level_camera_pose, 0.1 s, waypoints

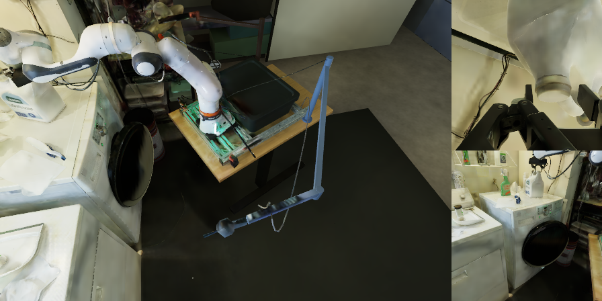R -912 705 965, -44 77 46, -72 0 -69, 54. Camera 965, 0 80 60, 100 0 0
R272676491456577546428500431054

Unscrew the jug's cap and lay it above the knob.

R273676491456577546427500431054
